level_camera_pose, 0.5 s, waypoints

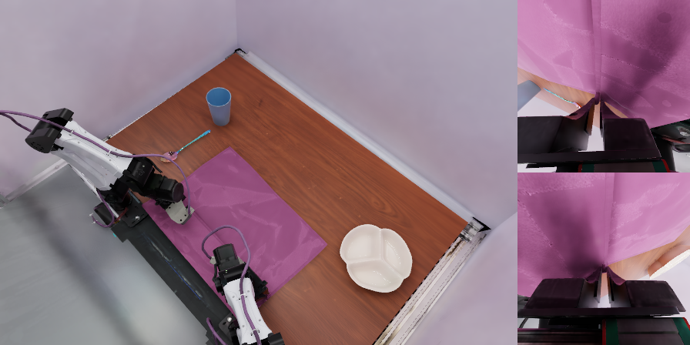R 14 1168 294, 30 92 25, 68 -39 62, 8. L -285 1165 624, 29 91 29, -66 41 -63, 8. Camera 1192, 0 86 51, 100 0 0
R504792324530592525568461562008 L429791406529591529434541437008

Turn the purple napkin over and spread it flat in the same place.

R504792324529592525568462563000 L428792405528592527433539437000
